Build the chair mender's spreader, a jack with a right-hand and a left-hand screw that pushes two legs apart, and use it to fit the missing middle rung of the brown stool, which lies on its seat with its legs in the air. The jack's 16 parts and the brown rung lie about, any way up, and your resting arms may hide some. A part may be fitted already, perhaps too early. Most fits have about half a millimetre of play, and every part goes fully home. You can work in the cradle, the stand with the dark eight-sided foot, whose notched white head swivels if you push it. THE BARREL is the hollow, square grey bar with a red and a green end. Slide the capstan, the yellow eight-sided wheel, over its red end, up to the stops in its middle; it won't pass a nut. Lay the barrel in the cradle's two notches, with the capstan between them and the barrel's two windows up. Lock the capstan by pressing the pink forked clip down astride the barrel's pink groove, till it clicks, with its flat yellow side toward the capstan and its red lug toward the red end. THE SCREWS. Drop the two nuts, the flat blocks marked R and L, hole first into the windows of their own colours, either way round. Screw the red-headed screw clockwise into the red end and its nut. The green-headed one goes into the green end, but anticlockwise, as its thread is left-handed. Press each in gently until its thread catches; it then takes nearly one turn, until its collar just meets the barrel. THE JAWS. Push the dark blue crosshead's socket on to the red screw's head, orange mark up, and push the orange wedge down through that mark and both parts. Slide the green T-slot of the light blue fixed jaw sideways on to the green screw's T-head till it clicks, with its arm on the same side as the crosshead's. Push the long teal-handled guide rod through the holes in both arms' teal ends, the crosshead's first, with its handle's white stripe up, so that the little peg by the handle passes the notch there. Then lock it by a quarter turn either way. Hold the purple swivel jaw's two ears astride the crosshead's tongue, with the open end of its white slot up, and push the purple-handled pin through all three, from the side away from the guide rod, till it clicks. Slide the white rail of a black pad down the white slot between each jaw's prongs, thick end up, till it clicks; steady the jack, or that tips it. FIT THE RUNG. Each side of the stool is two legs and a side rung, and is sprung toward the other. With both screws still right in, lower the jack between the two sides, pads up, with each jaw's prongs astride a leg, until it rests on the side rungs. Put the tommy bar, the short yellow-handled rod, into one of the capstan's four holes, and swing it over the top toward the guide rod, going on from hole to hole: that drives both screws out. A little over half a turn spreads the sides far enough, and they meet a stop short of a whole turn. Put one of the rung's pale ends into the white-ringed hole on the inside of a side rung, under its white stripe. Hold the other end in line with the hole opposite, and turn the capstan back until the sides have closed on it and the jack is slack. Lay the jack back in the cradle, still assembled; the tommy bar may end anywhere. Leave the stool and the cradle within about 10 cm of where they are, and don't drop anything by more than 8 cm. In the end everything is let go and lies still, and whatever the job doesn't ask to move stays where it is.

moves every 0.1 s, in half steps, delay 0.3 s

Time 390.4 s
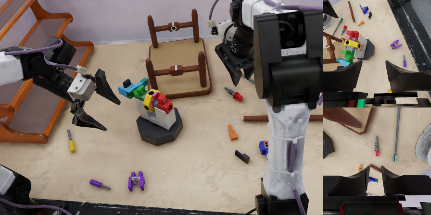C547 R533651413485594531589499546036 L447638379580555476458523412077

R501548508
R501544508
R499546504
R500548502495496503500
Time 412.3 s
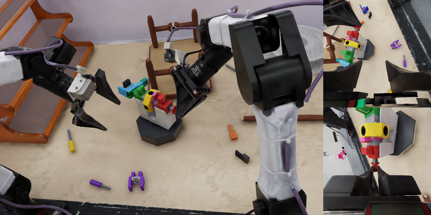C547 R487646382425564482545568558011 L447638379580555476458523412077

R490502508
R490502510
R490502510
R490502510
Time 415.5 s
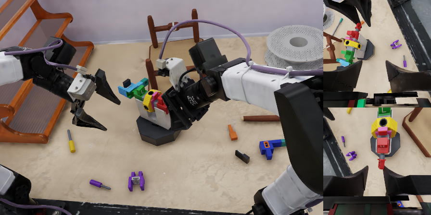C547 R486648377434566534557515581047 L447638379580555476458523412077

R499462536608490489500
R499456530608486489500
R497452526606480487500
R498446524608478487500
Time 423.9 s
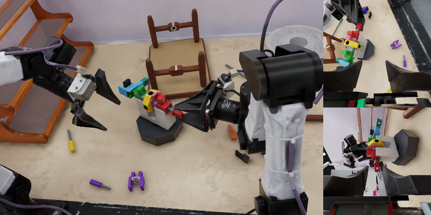C547 R488645383412503547507599507046 L447638379580555476458523412077

hold
hold
hold
hold
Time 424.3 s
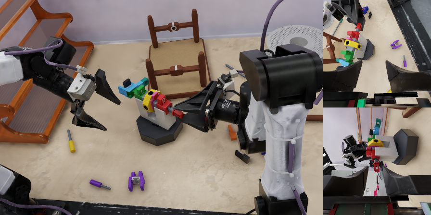C547 R488645383412504547507600506046 L447638379580555476458523412077

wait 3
R498498500521498486500
R496498497542496469500
R494498497559496456500
R496502497567498447500
R500518500565500443500
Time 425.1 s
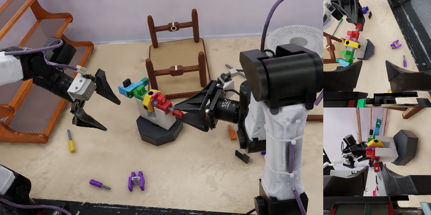C547 R488645384412504547510599510046 L447638379580555476458523412077

R504530503562504440500
R503532505562504440500
R505532507564506439500
R507532507564506439500
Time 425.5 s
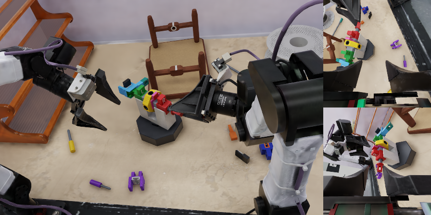C547 R487640382412507546530584544046 L447638379580555476458523412077

R508530510564506439500
R511532508564508439500
R513534508564508439500
R515536507565510437500
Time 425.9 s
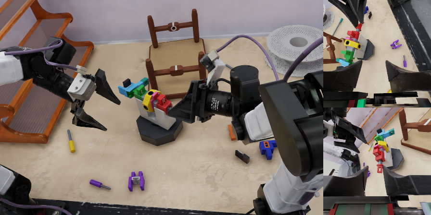C547 R485640382414513549548554569046 L447638379580555476458523412077

R517540505565512437500
R519538508544512451500
R523536510524512468500
R524532513508512481500
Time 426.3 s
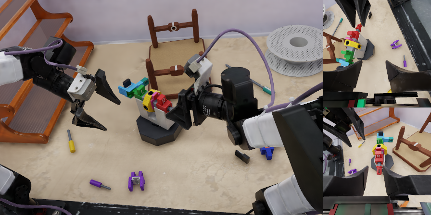C547 R484640382418516555556512582046 L447638379580555476458523412077

R519530508500510490500
R514528503495508493500
R512526500495506495500
R510524500494506497500
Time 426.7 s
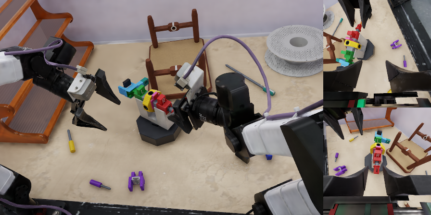C547 R485641382422519559558489581046 L447638379580555476458523412077

R506518499494504499500
R502512500
R500504502
hold
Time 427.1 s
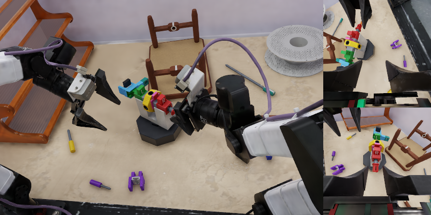C547 R487643382424521561560488579046 L447638379580555476458523412077

hold
R498496500
R498496500
R498496500
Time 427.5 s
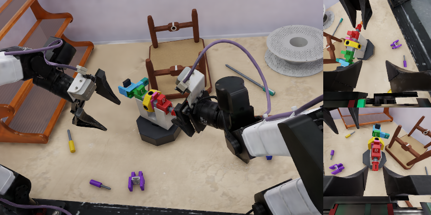C547 R487645382424522561561489579046 L447638379580555476458523412077

R498496500
R498496500
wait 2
R500498500500500500460
R500500500500500500460
R500500500500500500466
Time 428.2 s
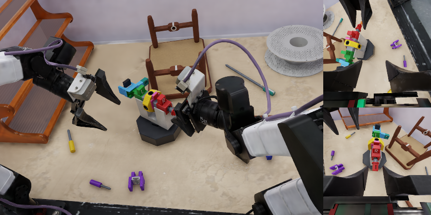C547 R487644383424522561561490579046 L447638379580555476458523412077

R500500500500500500483
R500500500500500500483
R500500500500500500483
R502500502488500510490
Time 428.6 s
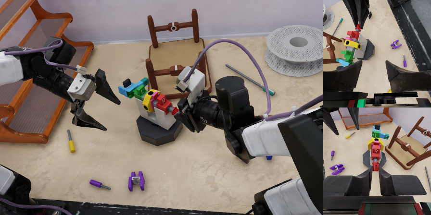C547 R487644383424522562561490579018 L447638379580555476458523412077

R504500503476500520490
R502500502464500528490
R500498502459498533490
R495498503455498534490
R493498503453498534490
R493498503453498536490
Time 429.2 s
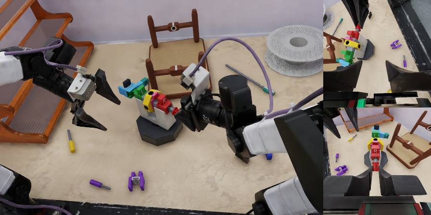C547 R487644383423521560562502579018 L447638379580555476458523412077

R493498503451498536490
R495498503453498536490
R496498501451498536490
R498498502451498536490
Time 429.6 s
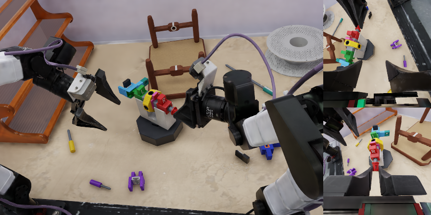C547 R487645383419520556559528576018 L447638379580555476458523412077

R495498503451498536490
R493496505451498536490
R493496505451498536490
R493496503453498536490
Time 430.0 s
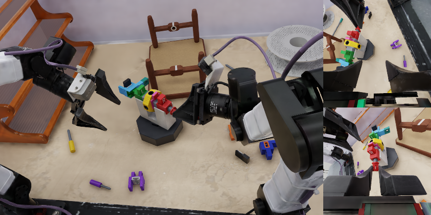C547 R487645384416517552552553567018 L447638379580555476458523412077

R495496503453498536490
R495496503453500536490
R497496504453500534490
R497496504453500534490
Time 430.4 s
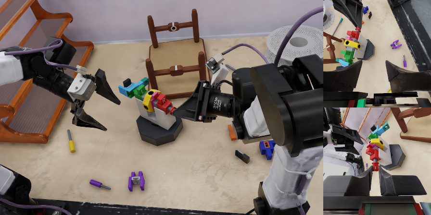C547 R487645384413513548540575553018 L447638379580555476458523412077

R497496504453500534490
R497496504453498536490
R497496506453498536490
R497494506467498526490
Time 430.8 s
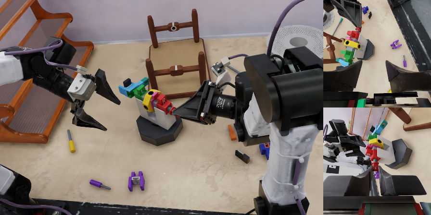C547 R487645384412509546527590534018 L447638379580555476458523412077

R497494506477500516490
R497494506488500508490
R497496506495500503490
R500500500
